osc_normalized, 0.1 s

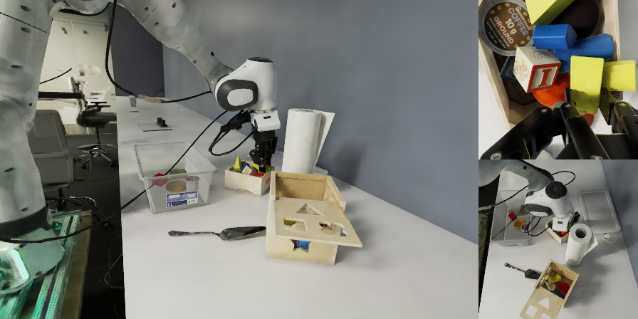R 656 28 73, 23 15 -96, 86 43 27, 30. Camera 217 -640 351, 43 85 -31, 90 -44 4

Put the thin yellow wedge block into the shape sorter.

[-0.005, 0.008, 0.031, 0.000, 0.000, 0.000, 1.00]
